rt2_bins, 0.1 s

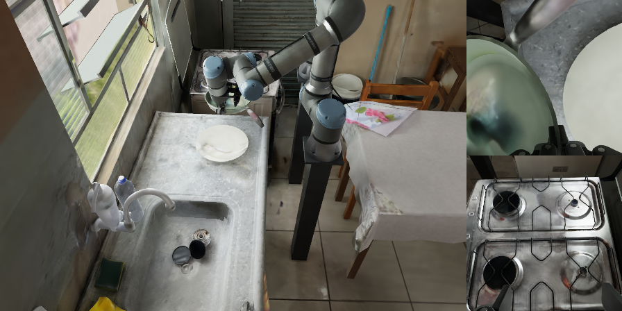R 469 -618 223, 0 51 -86, 100 0 0, 87. L 439 209 123, -6 -34 -94, 11 93 -35, 6. Camera 288 1430 1109, 6 -69 -72, -100 -8 -2

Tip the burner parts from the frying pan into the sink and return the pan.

0 128 128 128 128 128 128 1 122 107 125 126 128 131 255
